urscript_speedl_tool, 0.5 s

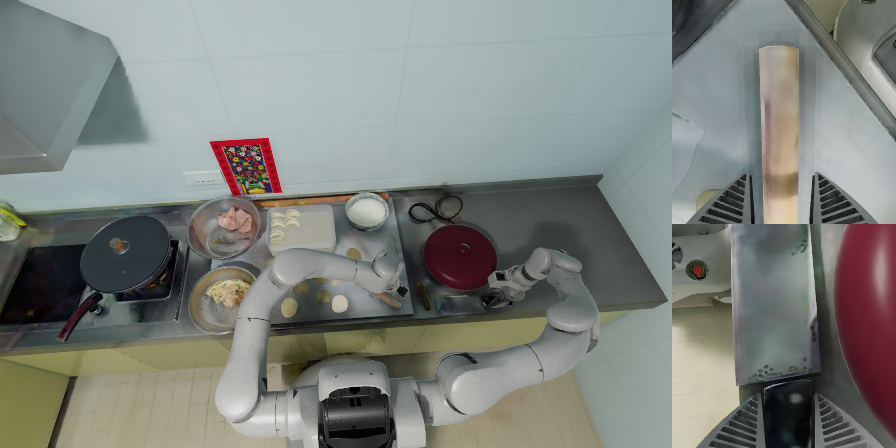R 558 1292 503, -20 98 0, 1 0 100, 36. L 126 1264 533, -3 98 19, -59 14 -80, 45. Camera 1330, -2 83 55, 100 2 0

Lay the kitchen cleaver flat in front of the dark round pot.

speedl(in_tool([-0.005, 0.000, 0.013, -0.01, 0.01, -0.01]), a=5) # right
rq_move(255) # right
speedl(in_tool([0.001, 0.000, 0.025, 0.00, 0.00, 0.00]), a=5) # left
rq_move(157) # left
